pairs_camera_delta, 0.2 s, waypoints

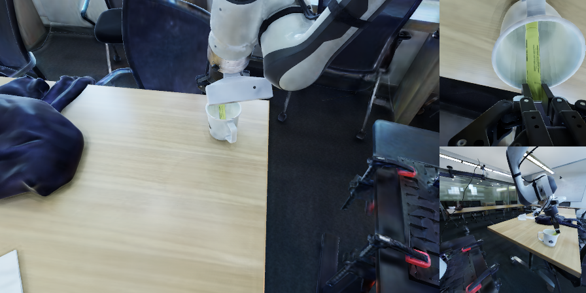R 3 -138 732, -9 29 95, -98 14 -13, 18. Camera 564, 1 -66 -75

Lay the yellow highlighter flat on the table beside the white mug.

position x=+0 y=-8 z=-6 rotation rx=-0.3 ry=+0.1 rz=-0.1 grip=-18
